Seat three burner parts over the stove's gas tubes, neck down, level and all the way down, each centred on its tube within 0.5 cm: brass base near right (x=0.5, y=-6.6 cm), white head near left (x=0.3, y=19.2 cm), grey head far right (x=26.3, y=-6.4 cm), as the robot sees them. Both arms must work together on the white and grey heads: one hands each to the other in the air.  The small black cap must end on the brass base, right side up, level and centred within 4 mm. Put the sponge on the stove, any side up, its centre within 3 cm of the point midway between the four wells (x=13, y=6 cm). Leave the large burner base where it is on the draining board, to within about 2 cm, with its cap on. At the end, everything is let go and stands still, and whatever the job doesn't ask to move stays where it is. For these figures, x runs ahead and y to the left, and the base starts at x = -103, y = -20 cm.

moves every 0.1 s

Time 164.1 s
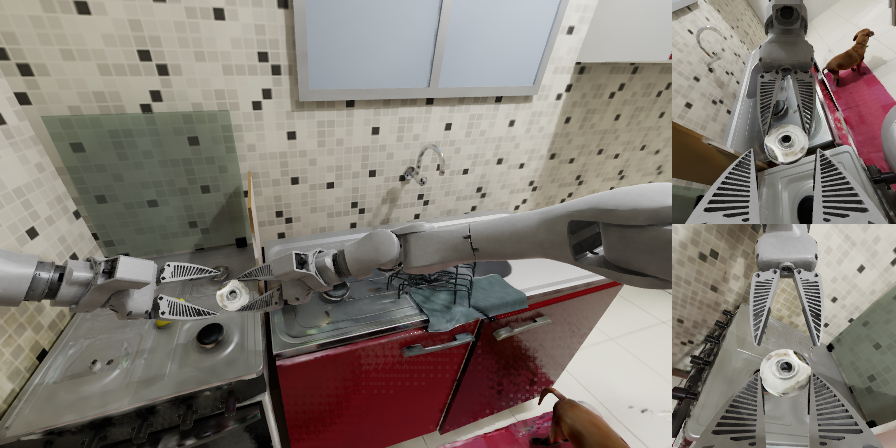C530 R446612365410543511484445582060e591550311 L437607360563560550516553417077e377549232 E500530

L519517513e497489522
L507506510e498493512
L501500503
hold
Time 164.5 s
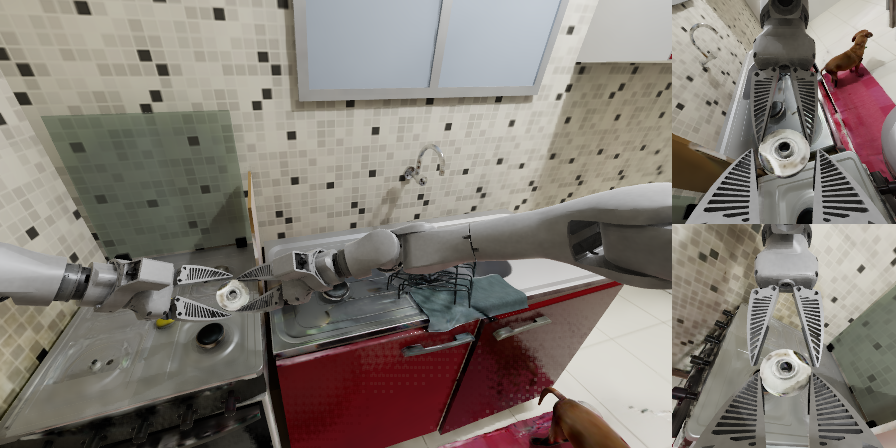C530 R446612365410543511484445582060e591550311 L440610362563560549516553416077e376547236 E500530

hold
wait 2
L499500501500500500471
L499500501500500500471
L500500501500500500487
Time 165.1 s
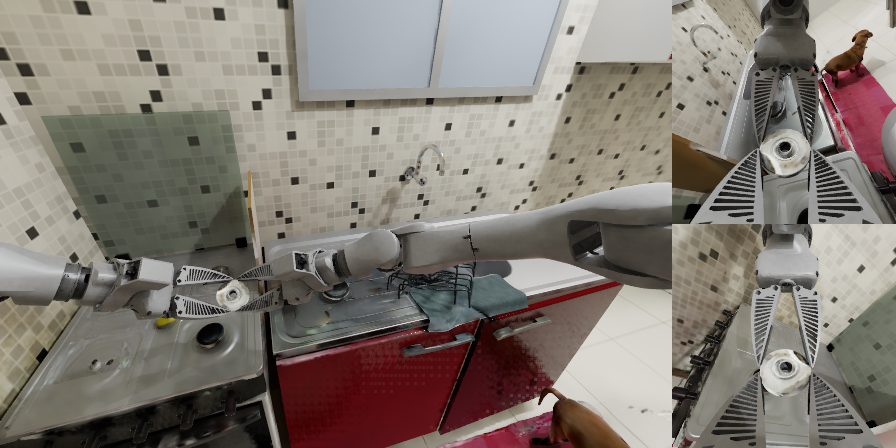C530 R446612365410543511484445582060e591549311 L440610362563560550515553416062e376547236 E500530

L500500501500500500487
L500500501500500500487
L500500500
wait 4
R499500500500500500518
R498500500501500499518
R498499500501500499513
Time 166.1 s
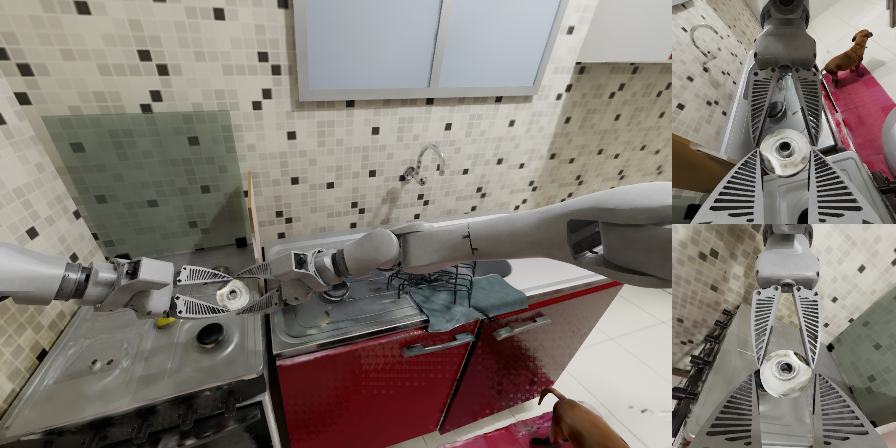C530 R445612365410543512484445582075e591549311 L440610362563560550515553416062e376547236 E500530

R500499500
R506494500
R512488500
R519479500
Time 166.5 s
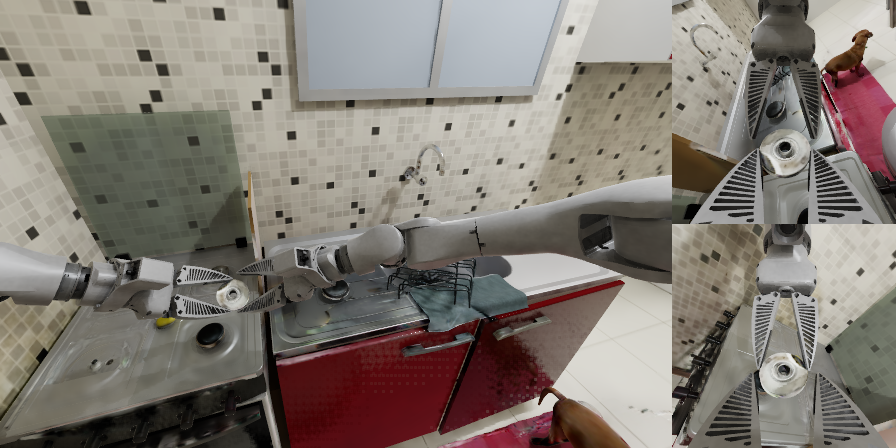C530 R448608364410543511484444581076e594547310 L440610362563560550516553416062e376547236 E500530

R524474499
R517482501
R507494502
R502501501
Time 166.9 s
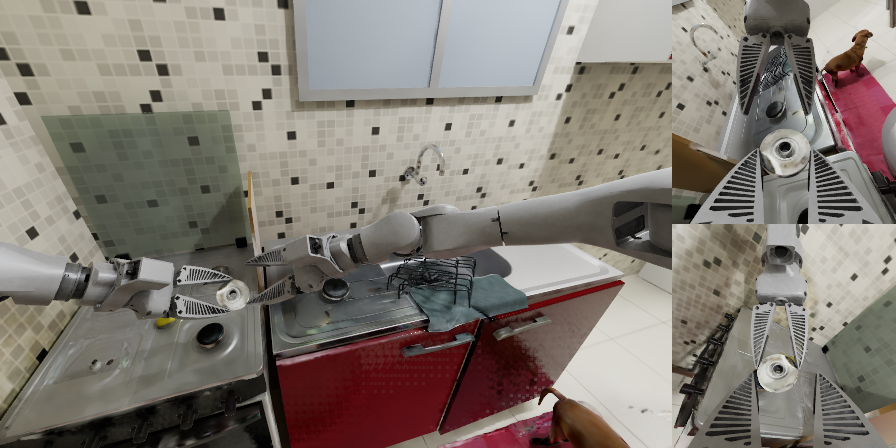C530 R453602363411543512484444581076e599543309 L440610362563560550515553416062e377547236 E500530

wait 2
L495497505500495497490e501504495
L479488517501484489490e503513483
L452481526501471480490e507524469
L419486524500459474490e513532455
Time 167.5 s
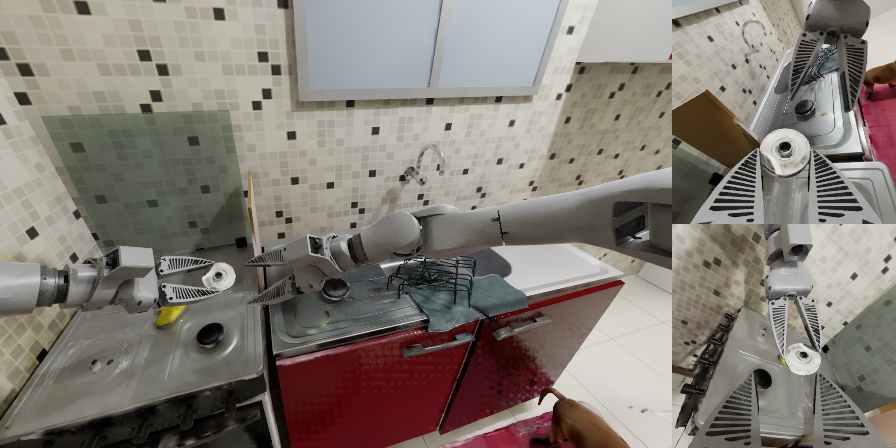C530 R453602364411543512484444581076e599543309 L426603371556547569549548427062e379553227 E500530

L388502509497451471490e521536445
L368526482493447470490e529534440
L367546453491449472490e535529441
L386559432489455477490e537521447
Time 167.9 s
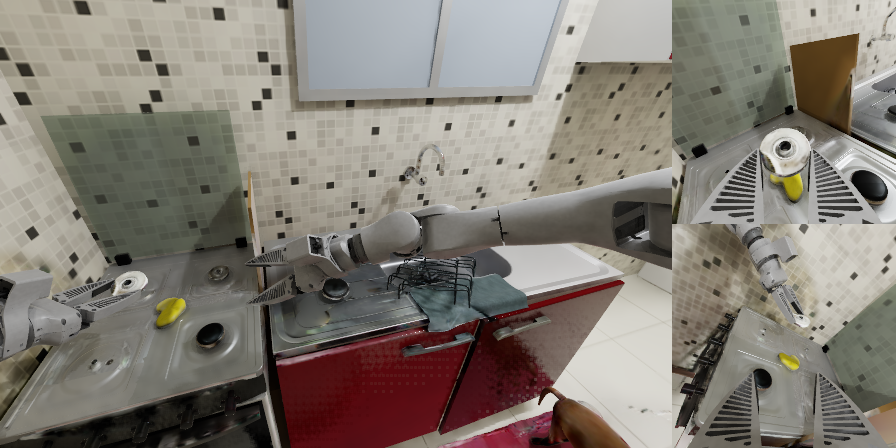C530 R453602364411543512484444581076e599543309 L375611364512540591597514481062e388565206 E500530

L416556430489465482490e532514459
L454539449493479489490e522508475
L484518477497492496490e510503489
L498504494
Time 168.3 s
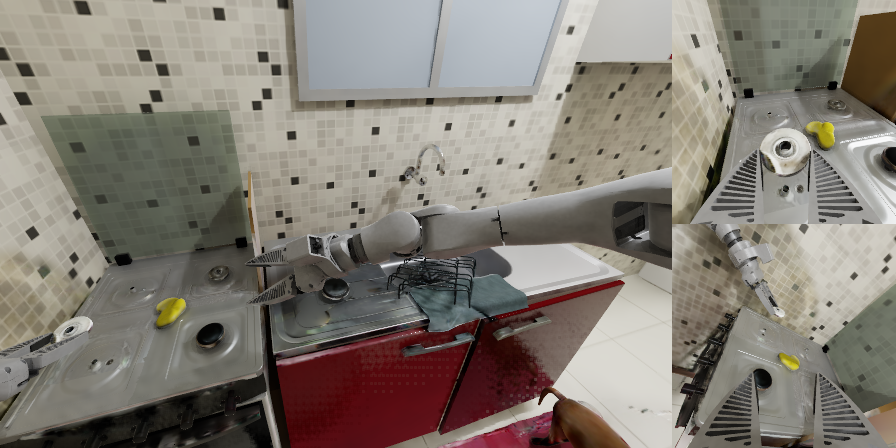C530 R453602364411543512484444581076e599543309 L357624347494547588600500506062e396568196 E500530

hold
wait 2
L501523502495500499490e494502509
L501563501485500499490e486506526
L498570499482500500490e484506530
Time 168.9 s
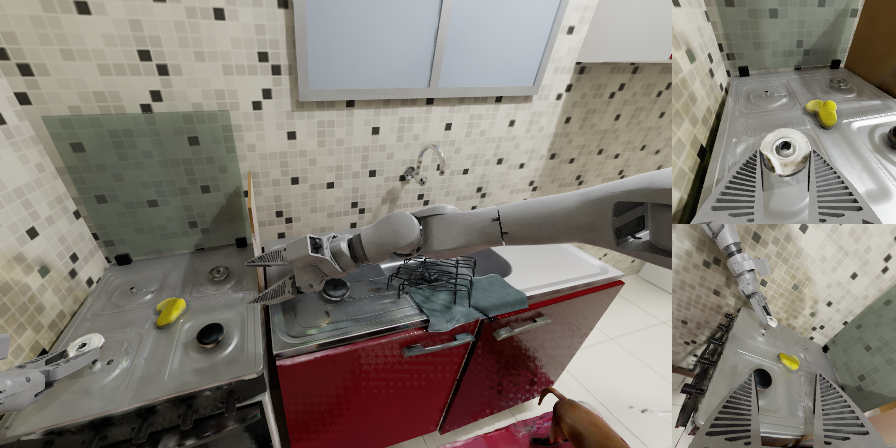C530 R453602364411543512484444581076e599543309 L358641347495559581600500506062e394569200 E500530

L496532501491500501490e491503518
L496504503
L498500502
hold
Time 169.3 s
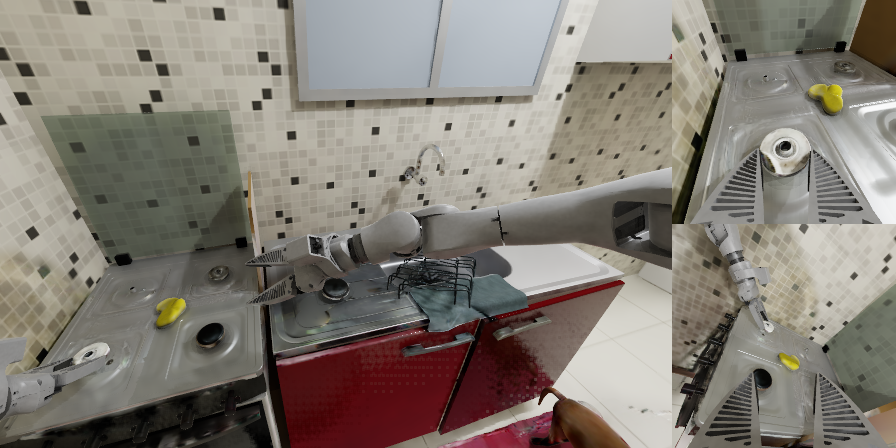C530 R453602364411543512484444581076e599543309 L358645347495562578600501506062e392570204 E500530

hold
hold
L499501500
L499502500
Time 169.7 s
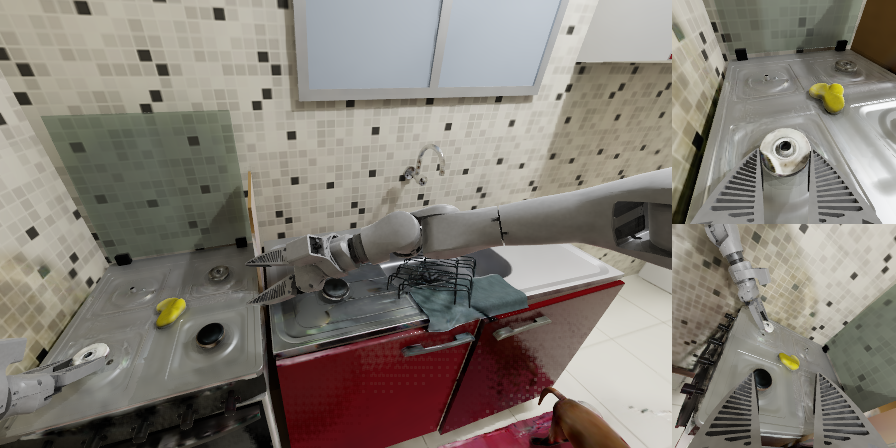C530 R453602364411543512484444581076e599543309 L357646347494562578600501506062e392570204 E500530

L500502500
L500502500
L500502500
L500503500
